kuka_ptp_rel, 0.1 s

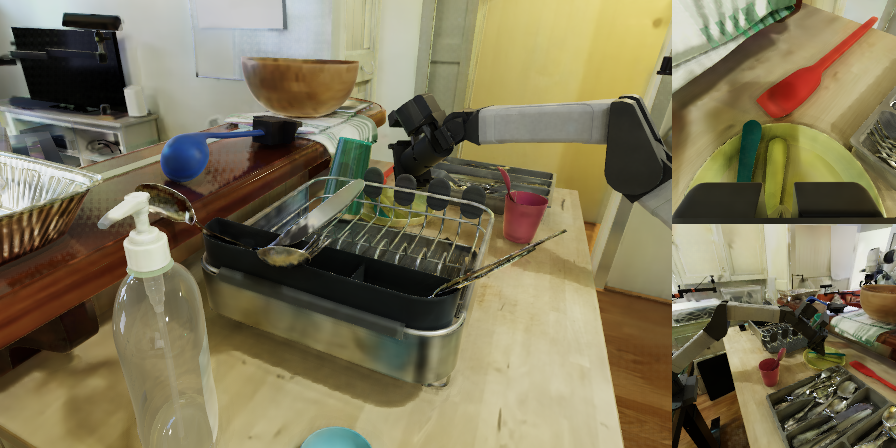R joints -15 145 135 -31 23 24, 606 -212 39, 56 -56 -61, -74 -67 -6, 0. Camera 382 619 380, 37 -82 -44, -91 -42 2

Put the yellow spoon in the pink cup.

PTP_REL {A1 0.01, A2 -0.28, A3 -0.60, A4 0.45, A5 -0.01, A6 -0.09}
